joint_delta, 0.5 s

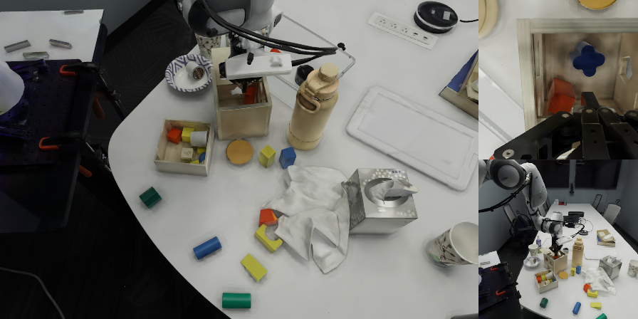R joints -19 43 22 -114 -28 150 -73, 576 50 124, -4 2 -100, -100 -9 4, 0. Camera 538 -476 745, 2 45 -89, 100 -5 0

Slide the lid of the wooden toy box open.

R548493479489478526559500
